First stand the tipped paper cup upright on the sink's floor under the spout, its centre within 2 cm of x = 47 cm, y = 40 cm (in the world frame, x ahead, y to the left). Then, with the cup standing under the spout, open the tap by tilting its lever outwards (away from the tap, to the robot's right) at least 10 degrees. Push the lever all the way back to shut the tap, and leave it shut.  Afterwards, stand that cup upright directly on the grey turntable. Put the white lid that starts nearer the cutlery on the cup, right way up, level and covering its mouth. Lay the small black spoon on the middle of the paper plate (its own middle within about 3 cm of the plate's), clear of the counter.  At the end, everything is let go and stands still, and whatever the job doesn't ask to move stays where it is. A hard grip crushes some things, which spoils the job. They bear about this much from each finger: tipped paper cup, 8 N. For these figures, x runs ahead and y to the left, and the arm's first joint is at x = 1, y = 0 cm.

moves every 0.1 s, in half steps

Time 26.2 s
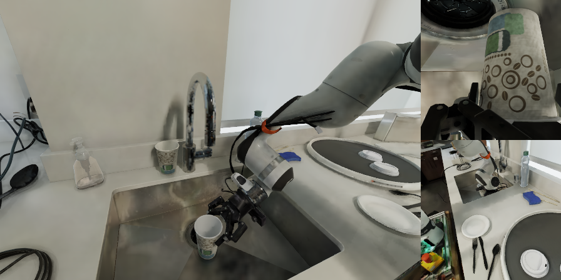C523 R502627343426552457548496412088e599494330

hold
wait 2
R514496506502500496500
R526494513504500494500
R545480523504498492500
R561466530506498490500
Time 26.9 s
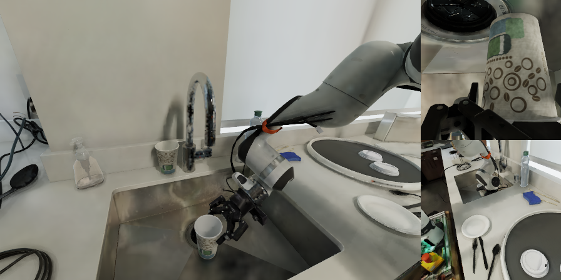C523 R503627345427553458547495412088e600493329

R569438532506498492500
R573416528504498496500
R563384518502504494500
R552360510502510490500
R544352509505522482500
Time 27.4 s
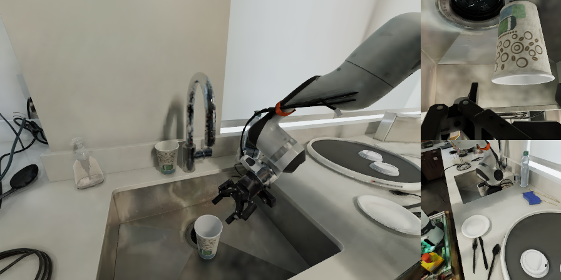C523 R510613353426556462543495410088e606483323

R542350509507530476500
R544356513509538470500
R542364515509542468500
R541372523509544468460
R539380533511544468460
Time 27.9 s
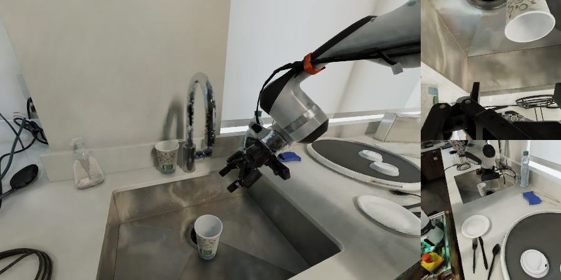C523 R512587360429567481519492402079e614468305

R537388547511546468460
R532394557511546470460
R526406565509548472462
R518416574507548476472
R510430576507550480481
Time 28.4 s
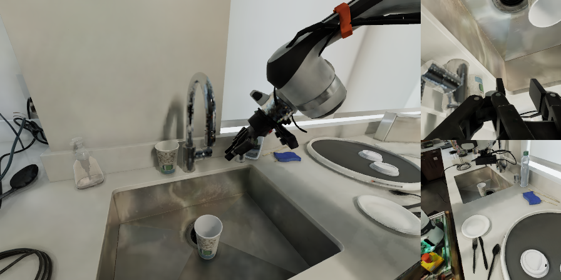C523 R515569372440580504488495401030e620462293

R500438580508552486491
R492450578506552490500
R486458576506554494500
R482468577506554498500
R476478577506554500500
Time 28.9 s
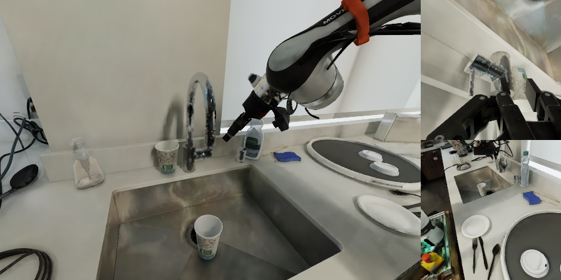C523 R515560385450583524455499411026e619462293

R472486573504550502500
R472492567504546504500
R474494555504536504500
R475494547504530504500
R477492541504526504500
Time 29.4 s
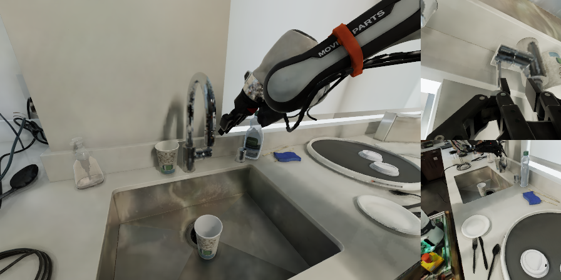C523 R512559395458583537433500426026e616464297

R477492537506522504500
R479492533506518504500
R481494527504514502500
R483494525504512502500
R483494525504512502500
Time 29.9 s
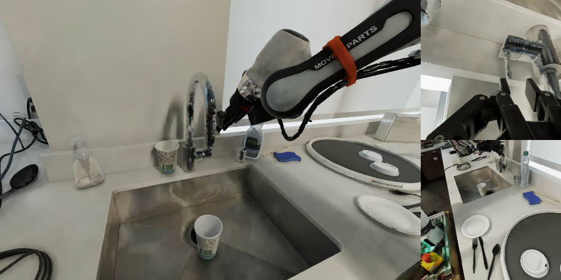C523 R510558399461582543425499434026e613465298

R485496524504512500500
R487498518504508500500
R488500512
R492500508
R494498506
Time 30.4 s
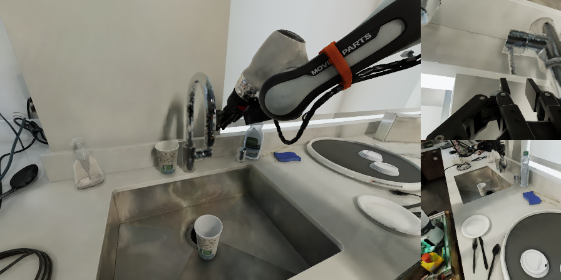C523 R509558401463581545421498438026e612466299

R494498506
R494498504
R494498504
R496500502
hold
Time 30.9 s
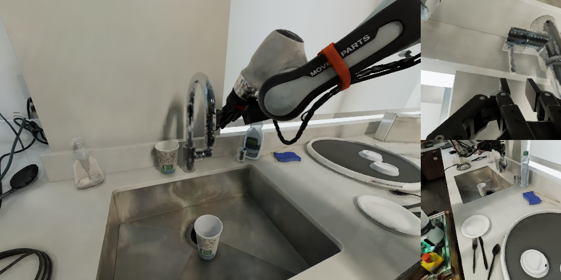C523 R508557402463581546422500438026e611467299

hold
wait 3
R490520508
R479540519
R467562531
R457572537
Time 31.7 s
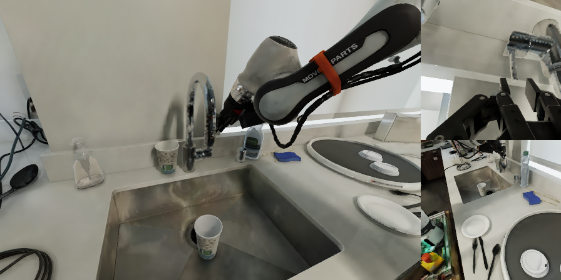C523 R507563403464582545422500438026e608469302

R461558535
R465548533
R469538533
R477530531
R483526533
